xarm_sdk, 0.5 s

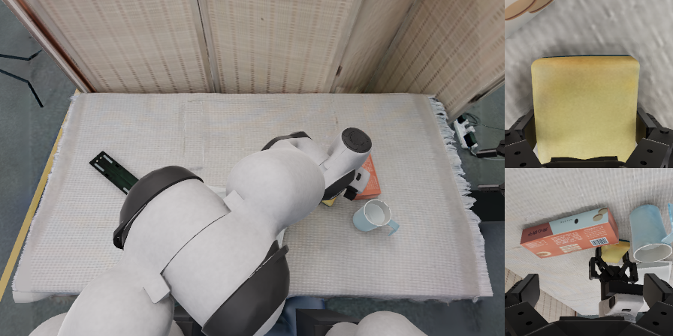R 427 -547 243, 18 68 -71, -97 26 0, 85. L 451 -214 12, 0 0 -100, -87 50 0, 73. Camera 154 3 852, 40 1 -92, 3 -100 0
right.set_servo_cartesian([427.4, -547.4, 242.7, 179.9, 45.1, -105.3])
right.set_gripper_position(850)
left.set_servo_cartesian([451.2, -213.9, 12.1, 179.8, 0.0, -119.9])
left.set_gripper_position(725)

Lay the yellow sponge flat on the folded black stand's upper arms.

right.set_servo_cartesian([427.4, -547.6, 242.4, 179.9, 45.1, -105.3])
left.set_servo_cartesian([450.9, -213.6, 16.3, 179.9, 0.1, -119.9])
left.set_gripper_position(210)
